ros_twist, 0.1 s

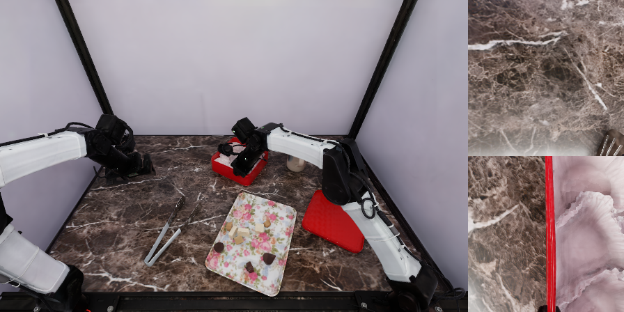R 437 -1 52, 24 36 -90, 84 -54 1, 3. L 347 322 124, 39 -19 -90, 13 -96 26, 95. Camera -171 11 658, 76 0 -65, 0 -100 0

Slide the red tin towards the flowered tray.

right_twist: {linear: {x: 0.000, y: 0.000, z: 0.000}, angular: {x: 0.00, y: 0.00, z: 0.00}}
right_gripper: {position: 0.000}
left_twist: {linear: {x: 0.000, y: 0.000, z: 0.000}, angular: {x: 0.00, y: 0.00, z: 0.00}}
left_gripper: {position: 0.095}
